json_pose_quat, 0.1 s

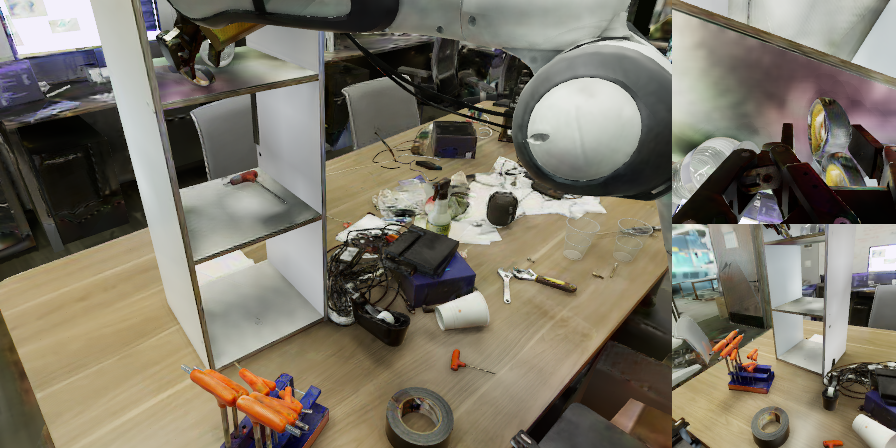R 796 110 650, 55 -14 -82, -14 96 -26, 41. Camera 61 432 836, 65 -54 -53, -63 -77 0
{"arm": {"position": [0.796, 0.110, 0.650], "rotation": [0.279, -0.103, 0.949, -0.105], "gripper": 0.041}}

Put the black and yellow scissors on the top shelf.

{"arm": {"position": [0.796, 0.105, 0.649], "rotation": [0.277, -0.092, 0.949, -0.118], "gripper": 0.047}}
